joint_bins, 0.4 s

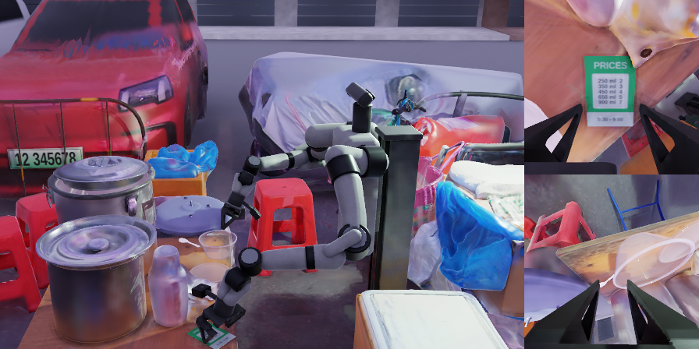R joints 7 61 1 -130 -70 -47 -51, 471 -220 84, 43 15 -89, 15 96 23, 42. L joints -7 51 -7 -100 -7 46 -62, 514 359 23, 22 -24 -95, -71 -71 1, 90. Torso joints 600. Base. Camera 519 1737 999, -9 -94 -34, -100 10 0

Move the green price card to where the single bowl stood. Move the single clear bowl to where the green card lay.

121 115 117 141 111 125 135 122 128 127 128 129 128 127 128 254 128 128 128 128
